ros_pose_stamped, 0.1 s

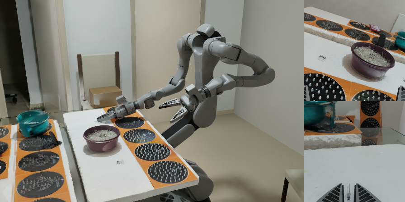R 653 -136 54, 93 -16 -32, -17 -98 0, 15. L 364 264 204, 93 0 -37, 12 -95 29, 119. Camera 977 1675 840, -33 -88 -34, -94 35 0
right_pose: {position: {x: 0.6533, y: -0.1362, z: 0.0541}, orientation: {x: 0.809, y: -0.072, z: 0.582, w: 0.049}}
right_gripper: {position: 0.0150}
left_pose: {position: {x: 0.3645, y: 0.2643, z: 0.2045}, orientation: {x: 0.818, y: 0.130, z: 0.553, w: 0.088}}
left_gripper: {position: 0.1192}

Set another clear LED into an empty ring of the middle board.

right_pose: {position: {x: 0.6522, y: -0.1342, z: 0.0520}, orientation: {x: 0.809, y: -0.069, z: 0.582, w: 0.047}}
right_gripper: {position: 0.0156}
